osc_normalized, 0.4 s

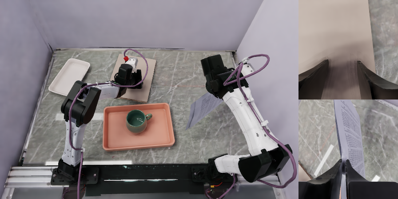R 291 -308 284, 55 -56 -62, -81 -53 -24, 8. L 497 42 43, 75 -37 -55, -27 -93 25, 53. Camera -190 6 966, 52 -3 -85, -2 -100 2

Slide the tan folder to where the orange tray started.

[0.001, 0.000, 0.002, 0.000, 0.000, 0.000, 1.00, 0.008, -0.008, 0.018, -0.006, 0.001, -0.003, -0.25]
